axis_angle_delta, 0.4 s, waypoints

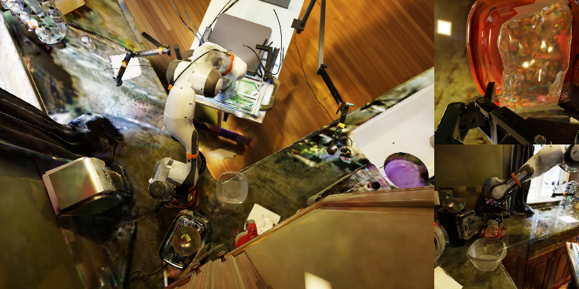R 666 -31 37, -2 0 -100, 97 25 -2, 85. Camera 650 207 1396, -21 -8 -97, -34 94 0

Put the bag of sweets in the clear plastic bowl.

position: 0.1 -0.1 -1.9; rotation: -0.02 -0.83 0.56 1.4
